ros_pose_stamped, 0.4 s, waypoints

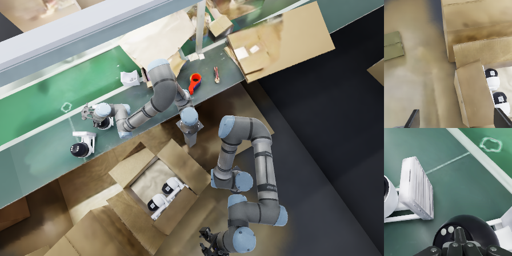R 531 -676 186, 42 -39 -82, -67 -74 1, 1. L 376 334 440, 49 1 -87, 0 -100 -1, 88. Camera 242 56 1419, -16 -21 -96, -78 62 0
right_pose: {position: {x: 0.5309, y: -0.6759, z: 0.1859}, orientation: {x: 0.891, y: -0.339, z: 0.281, w: 0.113}}
right_gripper: {position: 0.0006}
left_pose: {position: {x: 0.3758, y: 0.3340, z: 0.4396}, orientation: {x: -0.968, y: 0.000, z: -0.252, w: 0.005}}
left_gripper: {position: 0.0875}

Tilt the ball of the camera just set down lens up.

right_pose: {position: {x: 0.5093, y: -0.6979, z: 0.1839}, orientation: {x: 0.878, y: -0.363, z: 0.310, w: 0.032}}
right_gripper: {position: 0.0003}
left_gripper: {position: 0.0876}
